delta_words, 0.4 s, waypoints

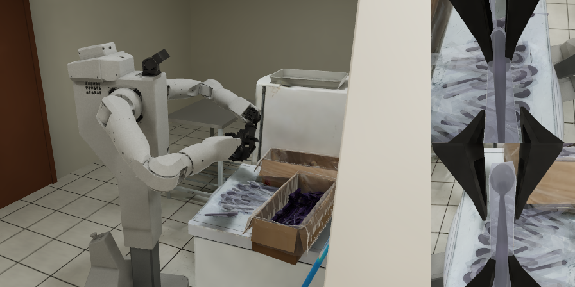R 124 700 1697, 27 67 70, 93 1 -37, 9. L 144 702 1750, -23 81 -54, -92 0 39, 32. Base. Head 6 55. Camera 917, 0 34 94, 100 0 0

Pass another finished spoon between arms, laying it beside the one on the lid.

R left 3 up 3 near 1 cw 2 close 9 L left 3 up 9 away 5 tipaway 1 cw 2 tipleft 1 open 5 B500500500 E500501
